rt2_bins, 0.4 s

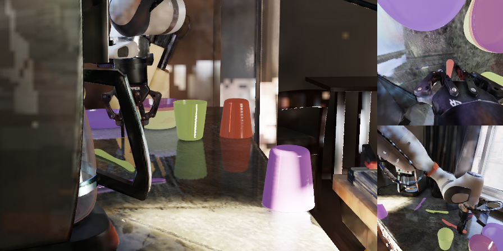R 582 -264 13, 0 1 -100, -99 -12 0, 41. Camera 479 1007 271, -2 -98 -19, -100 2 0

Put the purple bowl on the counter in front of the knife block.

0 125 127 160 128 124 116 174
